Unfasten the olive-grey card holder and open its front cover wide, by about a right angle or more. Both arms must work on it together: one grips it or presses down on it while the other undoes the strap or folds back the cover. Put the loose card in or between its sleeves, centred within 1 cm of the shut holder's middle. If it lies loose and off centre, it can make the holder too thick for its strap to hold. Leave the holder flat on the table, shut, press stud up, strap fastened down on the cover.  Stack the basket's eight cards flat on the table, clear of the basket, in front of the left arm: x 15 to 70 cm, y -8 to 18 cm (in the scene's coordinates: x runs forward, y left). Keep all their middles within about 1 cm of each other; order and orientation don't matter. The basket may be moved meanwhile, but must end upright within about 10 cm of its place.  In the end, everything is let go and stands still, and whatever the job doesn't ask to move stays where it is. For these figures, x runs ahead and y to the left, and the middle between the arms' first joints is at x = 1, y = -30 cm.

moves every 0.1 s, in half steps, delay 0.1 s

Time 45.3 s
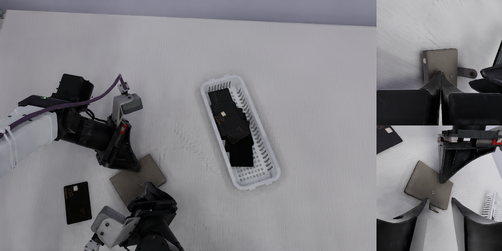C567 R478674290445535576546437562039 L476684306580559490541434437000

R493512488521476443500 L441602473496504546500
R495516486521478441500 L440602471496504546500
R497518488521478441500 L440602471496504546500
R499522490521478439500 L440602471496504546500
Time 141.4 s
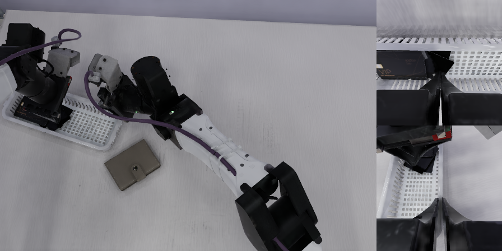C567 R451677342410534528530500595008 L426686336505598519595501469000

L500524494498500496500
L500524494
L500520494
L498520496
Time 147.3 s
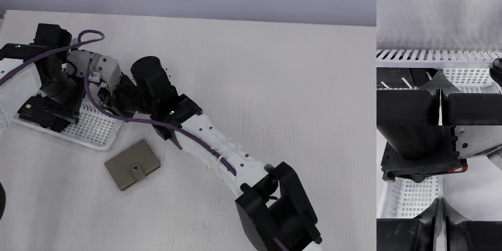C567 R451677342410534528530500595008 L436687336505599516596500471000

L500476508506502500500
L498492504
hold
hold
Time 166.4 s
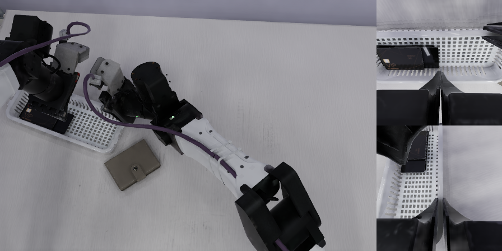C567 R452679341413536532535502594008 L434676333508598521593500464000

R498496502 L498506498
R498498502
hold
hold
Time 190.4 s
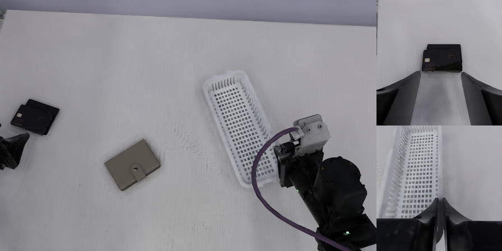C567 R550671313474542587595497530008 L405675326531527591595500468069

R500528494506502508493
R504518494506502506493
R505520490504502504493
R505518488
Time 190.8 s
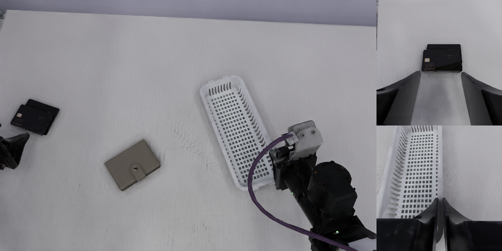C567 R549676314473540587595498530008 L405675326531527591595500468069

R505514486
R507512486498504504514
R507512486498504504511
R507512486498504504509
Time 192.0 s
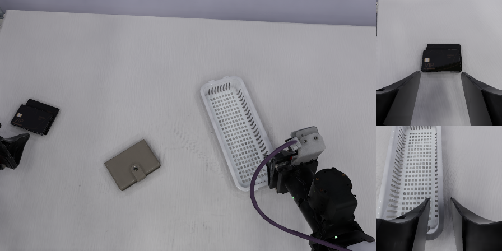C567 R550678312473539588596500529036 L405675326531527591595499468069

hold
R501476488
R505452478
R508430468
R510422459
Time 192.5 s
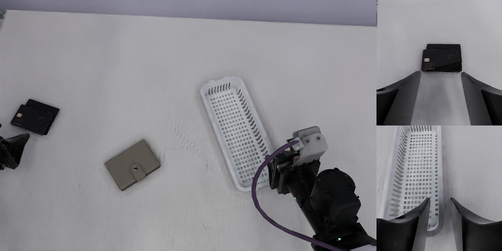C567 R550673311473537589596500529036 L405675326531527591595499468069

R517444441492500496500
R520468429486500497500
R520482427486500495500
R517504443484500495500
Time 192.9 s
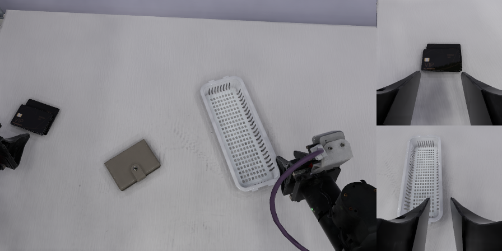C567 R552659305473532591596500529036 L405675326531527591595499468069

R515518447482500495500
R514524453480500495500
R516516453484500495500
R514506459488500497500
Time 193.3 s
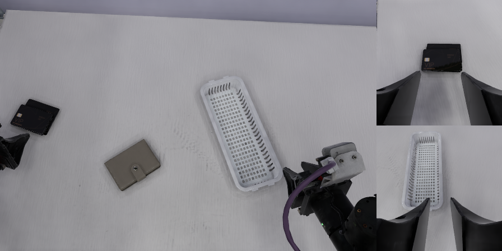C567 R554656299473534590596500529036 L405675326531527591595499468069

R512510463490500497500
R510514467488500497500
R510516469488498497500
R511512471490498497500
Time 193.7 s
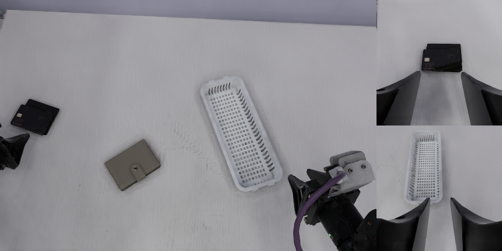C567 R555654295473535590596500528036 L405675326531527591595499468069

R509510474490498497500
R505510476492498496500
R501512482492498496500
R501512486492498496500
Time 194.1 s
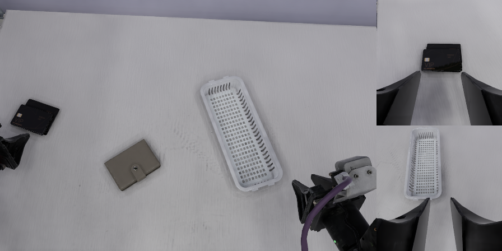C567 R556654292474536590596500528036 L405675326531527591595499468069

R499514490492498496500
R500512492494498498500
R500508492494498498500
R500508492
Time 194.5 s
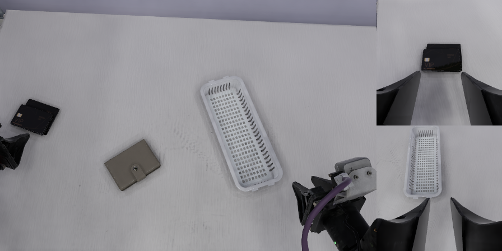C567 R557655292474537589596500528036 L405675326531527591595499468069

R500506494
R498502496
hold
R498494500
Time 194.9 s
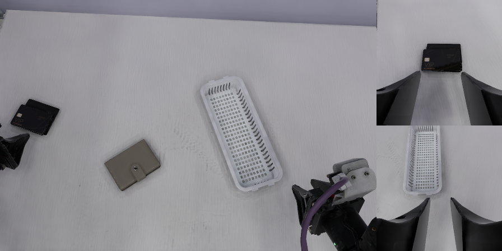C567 R557656291474540588596501528036 L405675326531527591595499468069

R498492502
R498492502
R498490504
R500490504
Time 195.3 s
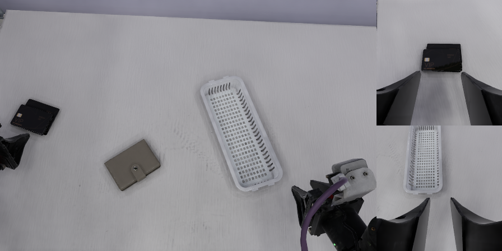C567 R557657290474541587596501529036 L405675326531527591595499468069

R500492504
R498492504
R500492504
R500492504
R500492504
R500494502
R500496502
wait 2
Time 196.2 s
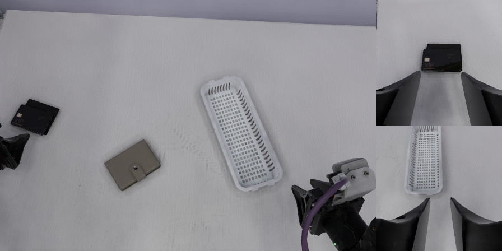C567 R556656291473540588596501529036 L405675326531527591595499468069

L502502504490490497500
L504502508480478491500
L505502512471468487500
L507496516469464486500
L499494520467458484500
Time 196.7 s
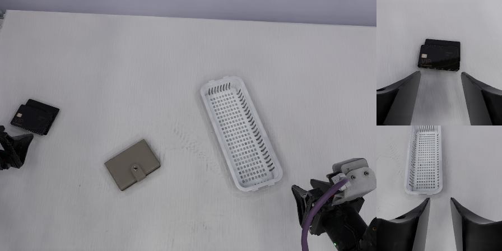C567 R556656291473540588596501529036 L407676326525535591597494476069

L493498518465456482500
L493500516463454482505
L495500512463454482505
L497500510463454482505
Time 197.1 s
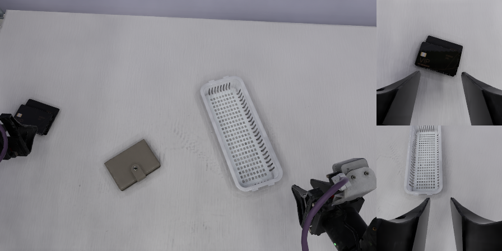C567 R556656291473540588596501529036 L408677328512548587599484495072

L499498510465454482500
L499498510465454484500
L498498508465454484500
L500504506463454482500
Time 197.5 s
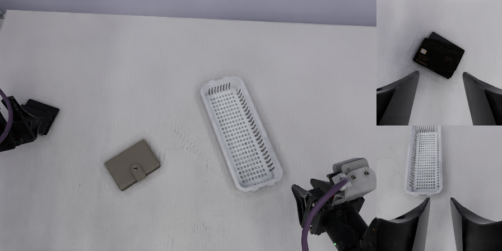C567 R556656291473540588596500529036 L409676330500561579596478517075

L502514504459454482500
L502524500457454482505
L506528498455454482505
L506524496457454482500
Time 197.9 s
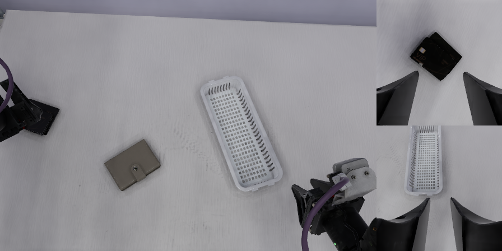C567 R556656291473540588596500529036 L410674333492573568589475538078

L506520496457454482500
L506520494457454482500
L508520492457456482500
L509520489455456484500
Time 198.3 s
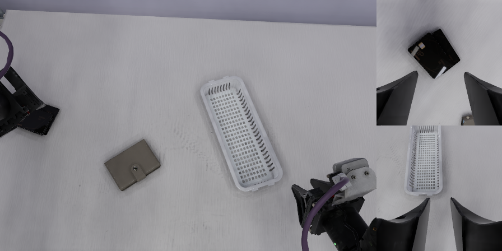C567 R556656291473540588596500529036 L411675335487584553577475558079

L511520487455456484500
L511520487455456484505
L513518483455456484505
L513520481453456484505
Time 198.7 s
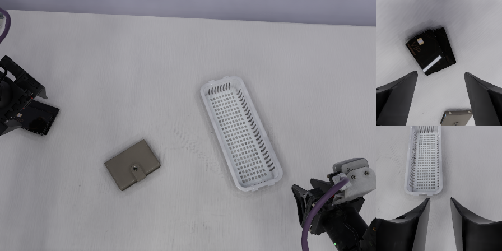C567 R556656291473540588596500529036 L413675337487593536563480575082

L515518479453456484500
L515518479451458485500
L517518475451458485500
L514516469459470488500
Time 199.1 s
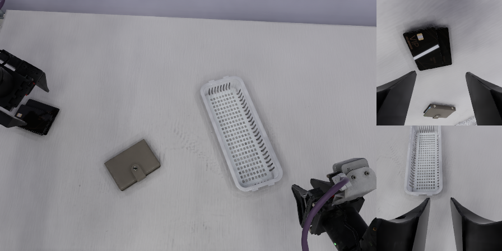C567 R556656291473540588596500529036 L414676340489598518545489588085

L514514463470480492500
L512510461478488493500
L509506474484492497500
L507506484488496497500
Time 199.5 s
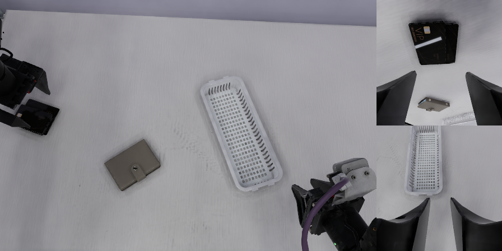C567 R556656291473540588596500529036 L415677338491599506536498593085

L505506488490498499500
L503508490492498498500
L504510492494500498500
L504508496
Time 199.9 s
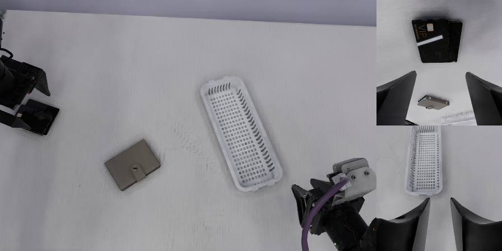C567 R556656291473540588596500529036 L415677337492600503535500594085

L502504500
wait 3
L482512507
L467524514502498500500
L465524514
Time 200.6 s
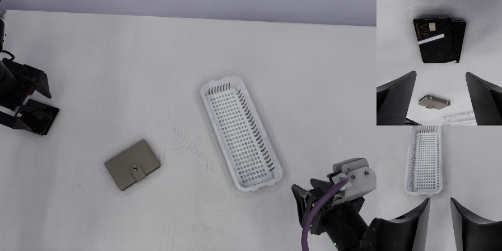C567 R556656291473540588596500529036 L415678336492600501535502594085

L463530512
L463528514
L469522516
L477526513
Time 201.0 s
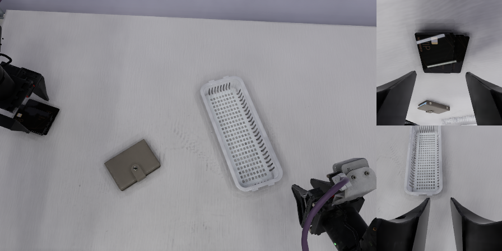C567 R556656291473540588596500529036 L412682337493600499533503594085

L482528509
L486526507
L486528501
L488528499
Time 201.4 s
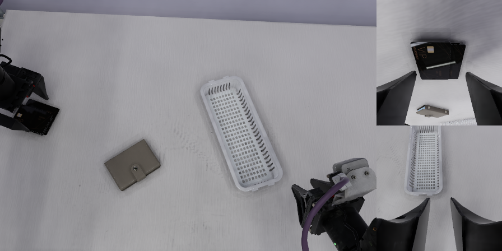C567 R556656291473540588596500529036 L411685338493600501533501594085

L488528499
L488528499
L488528497
L488524495
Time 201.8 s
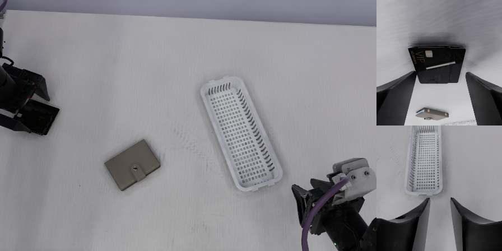C567 R556656291473540588596500529036 L411687339493600502534501594085

L488518497
L486514497500502500493
L488514497500502500493
L488512497500500500494
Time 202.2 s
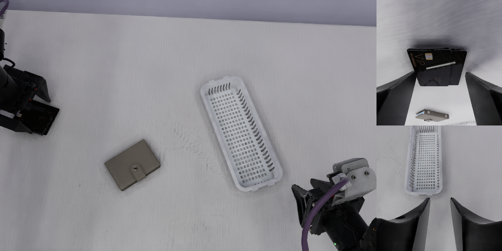C567 R556656291473540588596500529036 L411688339493600502534501594081

L488510497
L492506498
L498504500
L500504498498502502491
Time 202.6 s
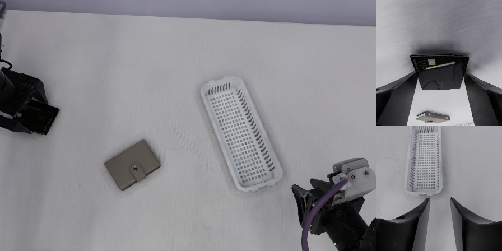C567 R556656291473540588596500529036 L409689338493600502534501594078

L500504498498500502491
L500502496498500502493
L500502496
L500502496
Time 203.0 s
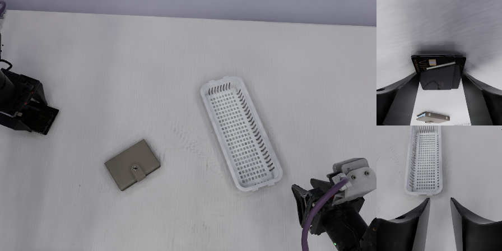C567 R556656291473540588596500529036 L409689339493600502534500594070

L500504496
L500502496498500502490
L500502496498500502490
L500502496498500502493
L500502496
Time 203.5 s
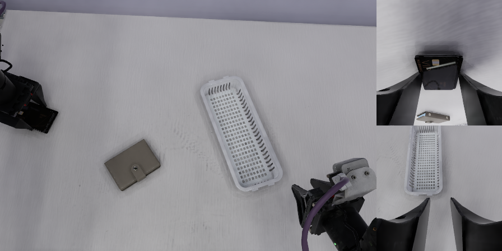C567 R556656291473540588596500529036 L409689339493600502534500594061

L498502496
L498502496
L498504496498500502491
L498502496498500502491
L498502496498500502493
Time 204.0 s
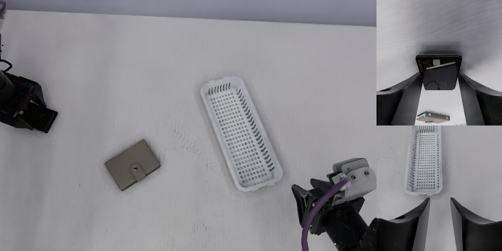C567 R556656291473540588596500529036 L409689339493600502534500594057

L498502496
L498502496
L498504496
L496502496
L496502496
L496502496
L498502496
L498502496
L498502496
L498502496
L498502496
L498502496
L498502496
L498502496498500500510
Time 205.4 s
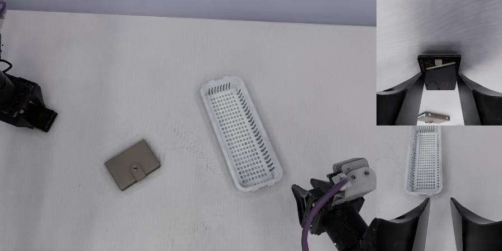C567 R556656291473540588596500529036 L409689339493600502534500594054

L496502496498500500510
L498504496498500500508
L498504502
L500504504
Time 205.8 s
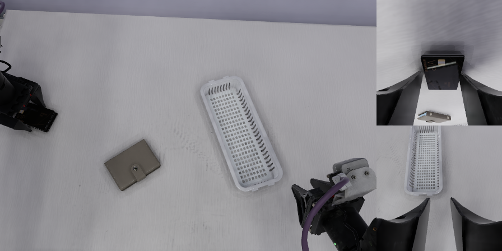C567 R556656291473540588596500529036 L409689338493600501534501594063

L498504504
L500504504500500502512
L498504504500500502512
L500504506502500502510
L500504508
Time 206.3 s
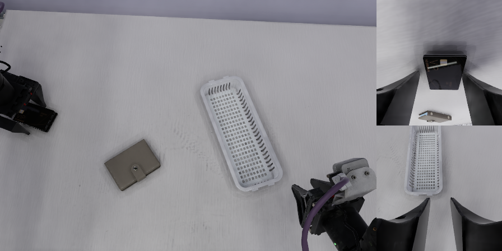C567 R556656291473540588596500529036 L408689337493600500534502594073

L500504508
L500504508
L502480508
L502456508
L510428505
L518404507
L538384500504500500512
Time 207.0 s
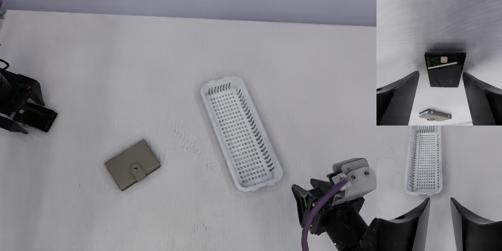C567 R556656291473540588596500529036 L408686337492600500534503594075

L555376487504498498512
L549398485502498498508
L533420486
L514432495508496500500
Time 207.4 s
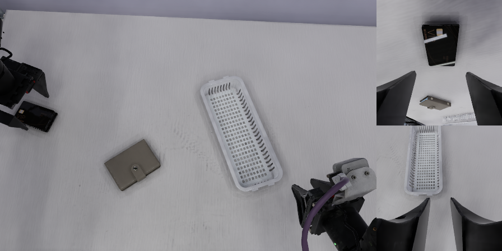C567 R556656291473540588596500529036 L414677337492600498536505593086

L506440500510496499500
L504440504512496499500
L502440506514496499500
L502444508514496499500
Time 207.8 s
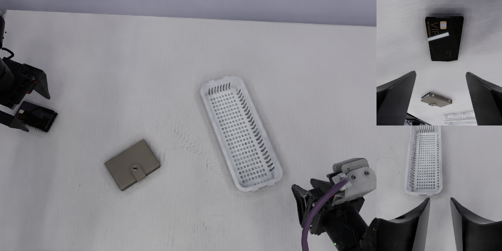C567 R556656291473540588596500529036 L415676335492600496535506593086

L502456508512498499500
L502478506506498498500
L502502502
L504516500
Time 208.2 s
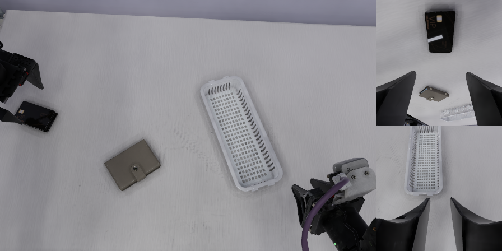C567 R556656291473540588596500529036 L415667336491600503534500594086

L504516500
L504516500
L502516500
L502516500
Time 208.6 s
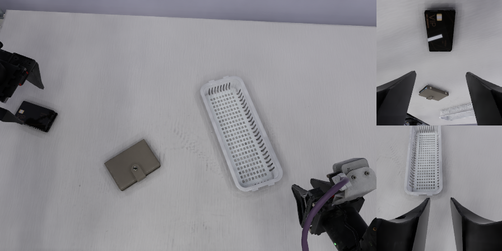C567 R556656291473540588596500529036 L415667336492600503534500594086

L502516500
L500516500
L500514500
L500510500
